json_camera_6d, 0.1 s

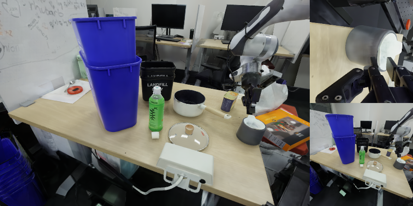R 419 35 661, -16 95 -28, -11 -30 -95, 22. Camera 469, 3 -85 -53
{"arm": {"position": [0.419, 0.035, 0.661], "rotation": [0.980, 0.125, -0.152, -0.109, -0.299, -0.948], "gripper": 0.022}}

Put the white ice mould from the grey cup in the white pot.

{"arm": {"position": [0.417, 0.048, 0.654], "rotation": [0.981, 0.124, -0.148, -0.107, -0.286, -0.952], "gripper": 0.022}}
